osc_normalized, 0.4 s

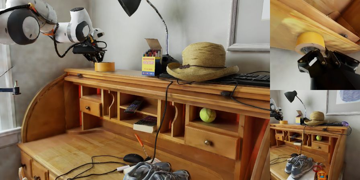R 746 439 458, 50 32 -80, -53 85 0, 25. Camera 55 -703 528, 64 75 -17, 76 -65 0

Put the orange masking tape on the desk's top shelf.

[-0.011, -0.011, 0.104, 0.008, -0.001, -0.006, -0.44]
